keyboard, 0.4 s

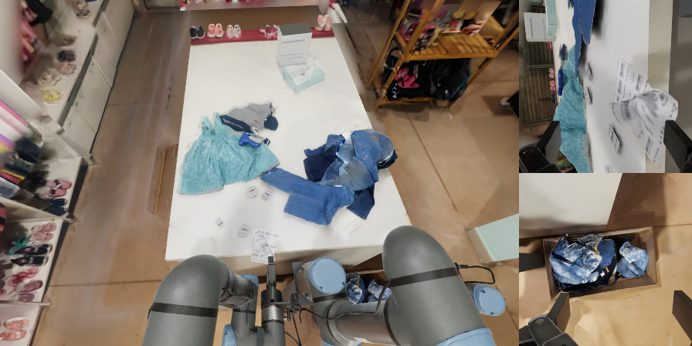R 648 1055 102, 5 97 22, 100 -5 -2, 87. L 40 995 174, 1 35 94, 0 94 -35, 87. Camera 1069, 0 86 50, 100 0 0

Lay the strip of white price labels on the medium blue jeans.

L> f11 w2
